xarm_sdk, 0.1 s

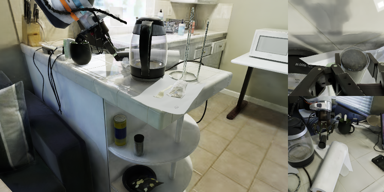R 668 223 66, 40 -36 -84, 67 74 0, 44. Camera 44 -370 281, 74 51 -44, 58 -81 3
arm.set_servo_cartesian([668.1, 223.5, 66.4, -180.0, 32.6, 137.9])
arm.set_gripper_position(424)

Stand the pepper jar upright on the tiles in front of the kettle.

arm.set_servo_cartesian([667.3, 223.6, 66.5, -180.1, 32.1, 137.4])
arm.set_gripper_position(31)
